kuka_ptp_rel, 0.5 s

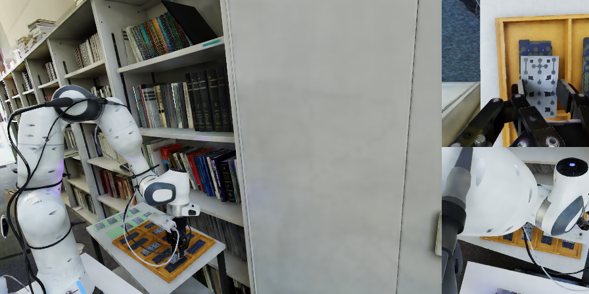R joints -17 14 -12 -150 1 153 -19, 314 -194 17, -22 4 -97, 17 99 0, 42. Camera -245 -837 643, 81 53 -25, 52 -84 -12

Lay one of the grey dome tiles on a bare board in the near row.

PTP_REL {A1 -0.34, A2 1.60, A3 0.31, A4 -0.98, A5 0.46, A6 2.87, A7 -0.79}
GRIP(30.1)
